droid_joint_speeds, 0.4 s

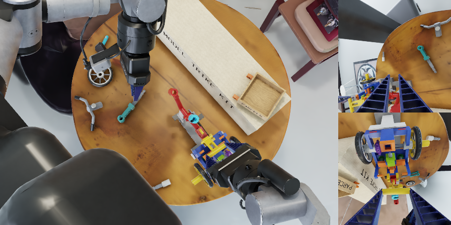R joints -70 -55 98 -100 -85 21 65, 307 -59 220, 4 47 -88, -99 15 4, 53. L joints -43 47 -51 -66 98 87 -79, 248 190 218, -53 -37 -76, 30 76 -58, 19. Camera 166 -33 1312, 11 12 -99, 74 -67 0

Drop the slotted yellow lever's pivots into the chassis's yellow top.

[0.03, 0.01, -0.05, 0.07, -0.10, 0.03, -0.25, 0.87, 0.00, 0.00, 0.00, 0.00, 0.00, 0.00, 0.00, 0.82]
